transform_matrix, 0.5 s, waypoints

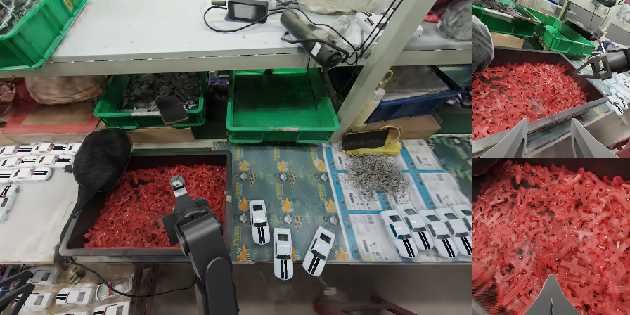R 626 -115 137, 47 49 -74, 48 -84 -26, 0. L 471 138 213, 78 -60 -17, -51 -77 38, 38. Camera 484 -276 634, 52 3 -85, 0 -100 -4
right matrix: 0.742 0.483 0.465 0.626 0.236 -0.838 0.493 -0.115 0.628 -0.256 -0.735 0.137; gripper: 0.000
left matrix: 0.358 -0.511 0.781 0.471 0.211 -0.771 -0.601 0.138 0.909 0.381 -0.168 0.213; gripper: 0.038

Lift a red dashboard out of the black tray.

right matrix: 0.805 0.281 0.522 0.643 0.110 -0.936 0.334 -0.129 0.583 -0.212 -0.784 0.128; gripper: 0.036
left matrix: 0.354 -0.510 0.784 0.472 0.211 -0.773 -0.598 0.139 0.911 0.377 -0.166 0.213
